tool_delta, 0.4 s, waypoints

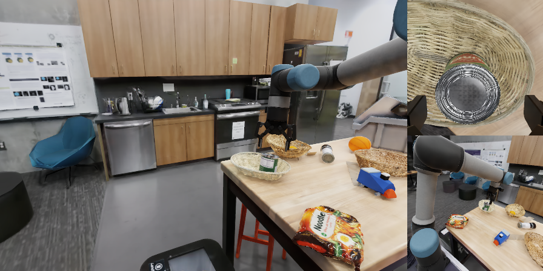R 261 280 706, -8 99 -15, 95 4 -29, 85. Camera 399, -1 30 95, 100 2 0

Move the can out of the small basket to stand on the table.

R497491553500499499501
